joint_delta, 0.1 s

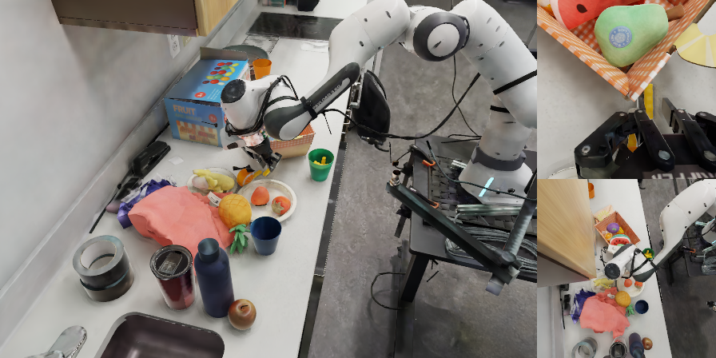R joints 7 49 17 -76 -30 107 -38, 653 166 32, -14 -33 -93, -95 32 3, 29. Camera 378 1057 850, 21 -70 -68, -96 -29 -1

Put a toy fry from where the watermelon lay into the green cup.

R500495495484493518508499
